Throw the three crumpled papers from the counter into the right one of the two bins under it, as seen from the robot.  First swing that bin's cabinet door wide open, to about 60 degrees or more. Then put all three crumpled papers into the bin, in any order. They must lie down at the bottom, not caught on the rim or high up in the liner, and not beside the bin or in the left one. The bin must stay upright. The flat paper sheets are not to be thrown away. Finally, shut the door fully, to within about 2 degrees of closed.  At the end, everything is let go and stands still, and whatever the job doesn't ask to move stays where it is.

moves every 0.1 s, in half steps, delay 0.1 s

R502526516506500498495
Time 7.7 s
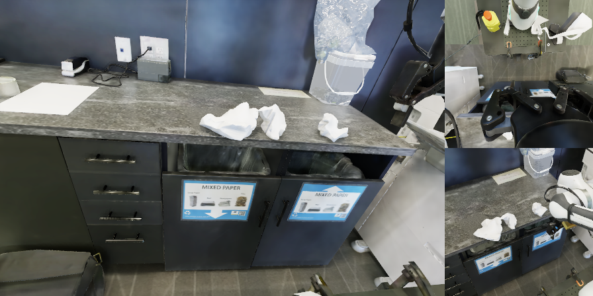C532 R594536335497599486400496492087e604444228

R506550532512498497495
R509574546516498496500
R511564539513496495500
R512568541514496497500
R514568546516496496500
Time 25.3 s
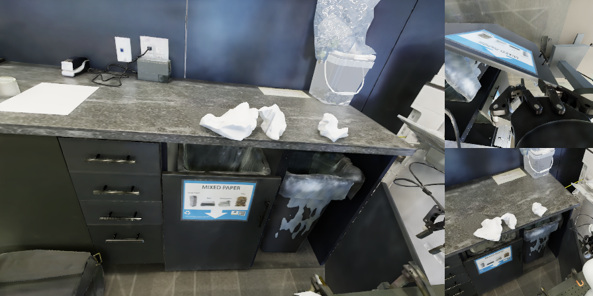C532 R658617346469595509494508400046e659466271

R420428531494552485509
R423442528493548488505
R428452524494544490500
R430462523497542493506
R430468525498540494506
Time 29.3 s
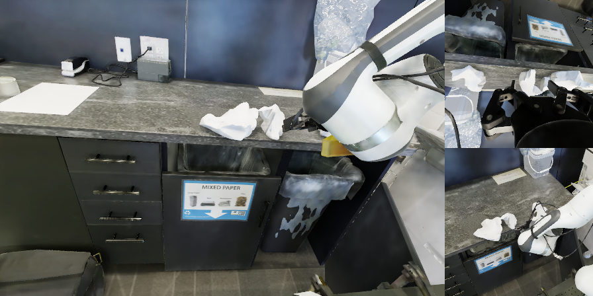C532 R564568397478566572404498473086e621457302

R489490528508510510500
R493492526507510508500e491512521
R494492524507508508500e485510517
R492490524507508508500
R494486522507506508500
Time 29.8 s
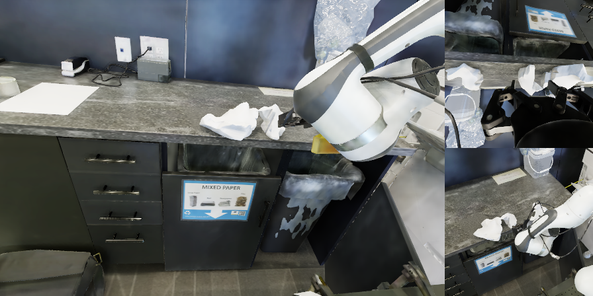C532 R561567399478563575403495476086e620459305

R497488519507506506500
R501492514504504505500
R503496512503504503500
R504498511
R504498511
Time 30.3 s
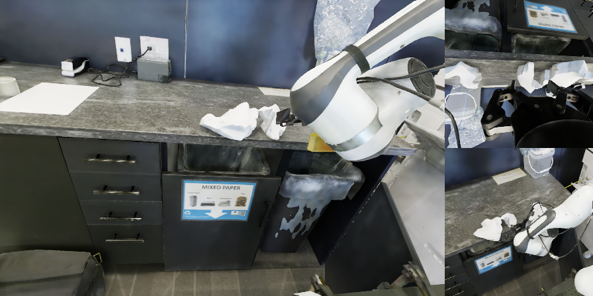C532 R560566400478561576403495477086e619459306

R504498511
R504498509
R502498506
hold
hold
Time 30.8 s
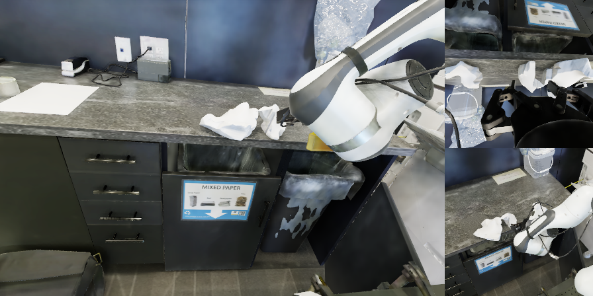C532 R561566402479560577403494478086e619460307

hold
hold
R494518522
R488534546
R481550567500502500500
R484544558
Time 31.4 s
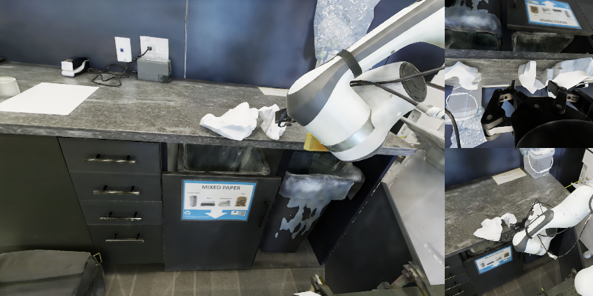C532 R560568406479560577402493479086e618463310

R486546557e484550552
R488546556e481548546
R490538551
R488532546
R490524534
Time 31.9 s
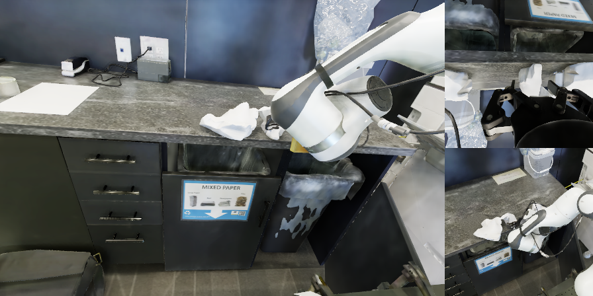C532 R558576415480560578402493480086e615470318

R493518526
R494514517
R496510512e489504504
R497508510e487498501
R498506505
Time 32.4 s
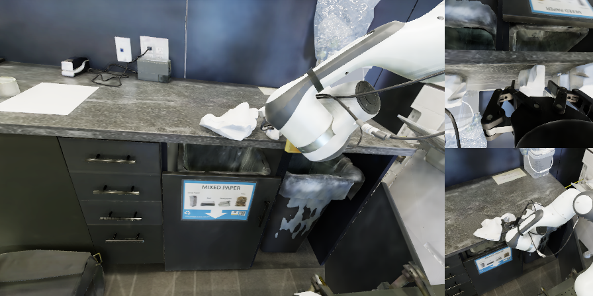C532 R557578418480559578402494480086e614474321

R497502503498498501460
R496500501498498501460
R498500501498498501460
R498500501498498501460
R499502498496500500460
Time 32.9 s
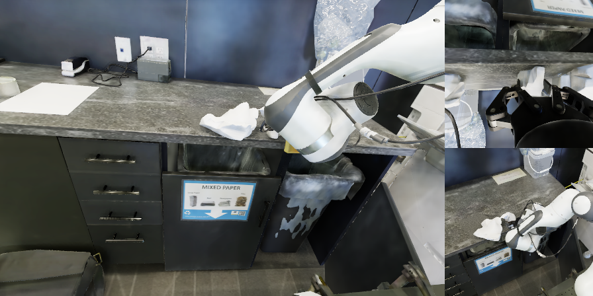C532 R557578419480559578402494479052e613474321

R499504498496500500460
R499502496496500500460
R500502496497500499460
R500502496497500499460
R502502495497500499460
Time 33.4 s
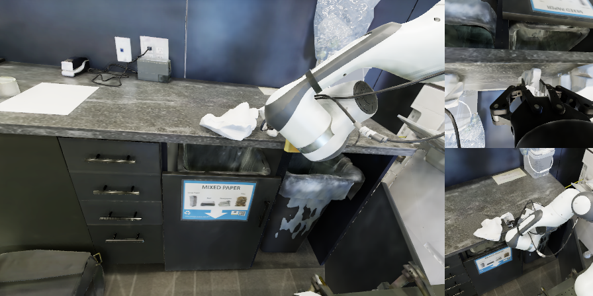C532 R556578419479560578402494479040e612473321

R502502495
R502502495
R502502495
R502502495
R502460495
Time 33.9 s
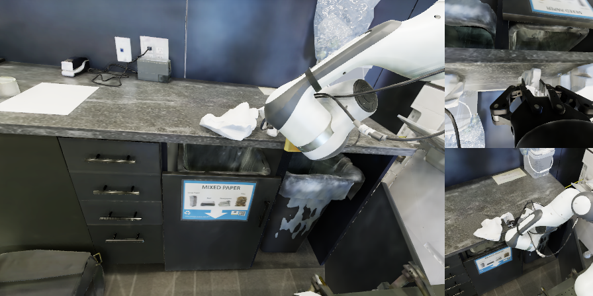C532 R556578419480560577402494479039e612471319

R503418497
R501420497
R498432494
R499460492
R503484490
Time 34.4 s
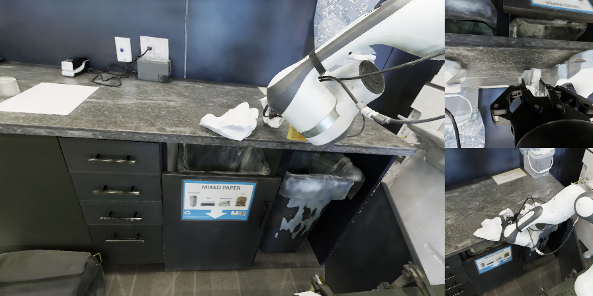C532 R556569419480561577402495479039e610465315

R502494495
R501494497
R501492502
R499492503
R497494503
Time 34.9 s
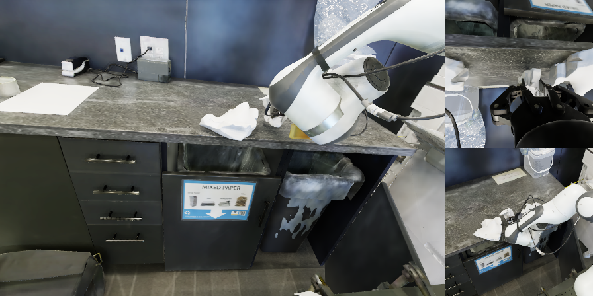C532 R557568418480561577402494480039e610464313

R496498501
hold
hold
hold
hold
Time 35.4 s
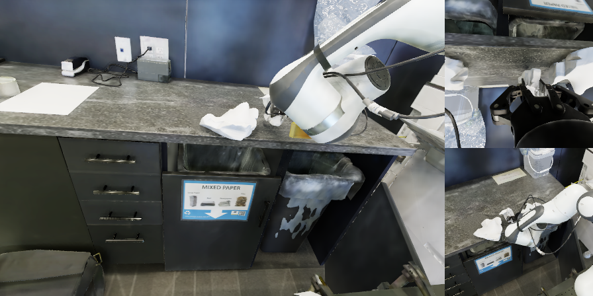C532 R557568418480561577402494479039e610464313

hold
hold
hold
R522500480500510500490
R543498457498518501490
R561496435496528501490
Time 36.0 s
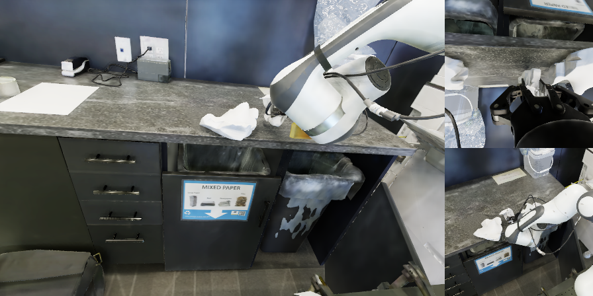C532 R558569417481561577402494481039e610463312

R547490445496524501490
R549482438498524501490
R555476433498528501490
R569476424496532501490e457442435
R553476438498526501490e458448441
